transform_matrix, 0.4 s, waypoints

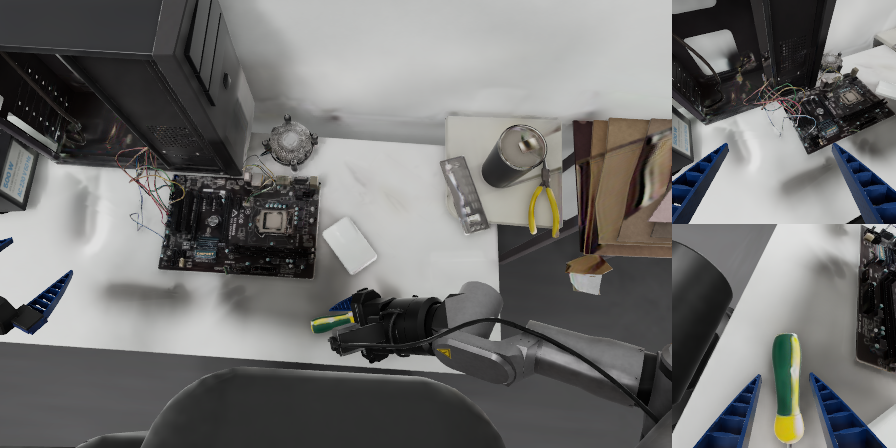R 197 -34 20, -1 67 -74, 93 28 24, 47. L 247 409 244, 75 -31 -58, -40 -92 -2, 101. Camera 165 -30 886, 25 2 -97, 6 -100 0
right matrix: -0.367 0.930 -0.010 0.197 0.691 0.279 0.667 -0.034 0.623 0.238 -0.745 0.020; gripper: 0.047
left matrix: 0.530 -0.396 0.750 0.247 -0.245 -0.918 -0.312 0.409 0.812 -0.019 -0.584 0.244; gripper: 0.101

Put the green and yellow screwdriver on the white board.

right matrix: -0.366 0.930 -0.008 0.198 0.692 0.278 0.666 -0.034 0.622 0.238 -0.746 0.018; gripper: 0.000
